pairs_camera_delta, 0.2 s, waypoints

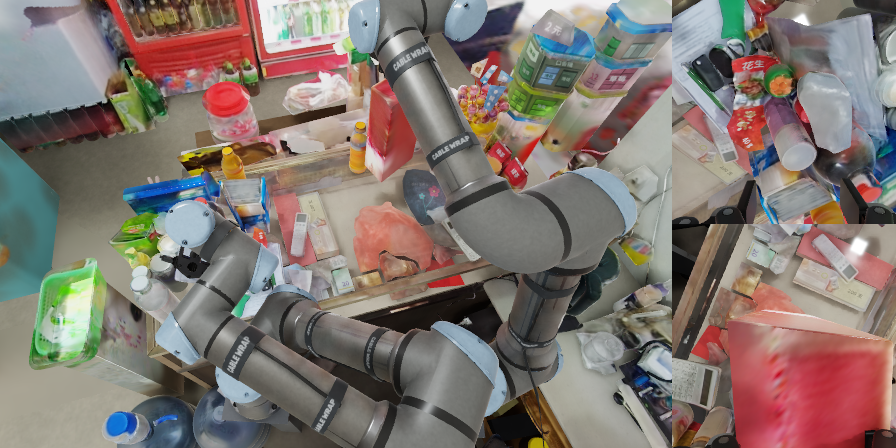R 153 -307 926, -1 52 85, -68 -63 37, 65. L -277 23 924, -14 8 99, -94 -31 -11, 61. Camera 1097, 1 -52 -85

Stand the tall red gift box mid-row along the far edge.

R: position x=-90 y=+14 z=+76 rotation rx=-0.6 ry=+5.3 rz=+8.7 grip=-40 | L: position x=+0 y=+0 z=+0
